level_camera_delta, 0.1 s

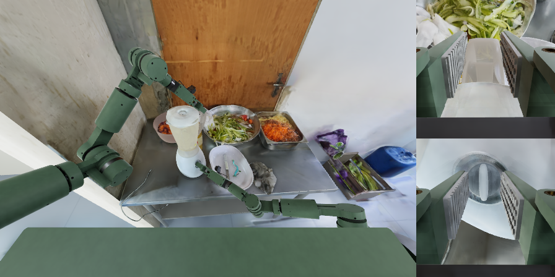R -45 694 427, -63 35 69, 57 81 12, 28. L -35 412 576, 46 79 41, 66 0 -75, 29. Base. Head 0 48. Camera 804, 0 74 68, 100 0 0

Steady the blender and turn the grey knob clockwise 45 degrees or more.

R502497497500500500502 L500500500500500500523 B500500500 E500499
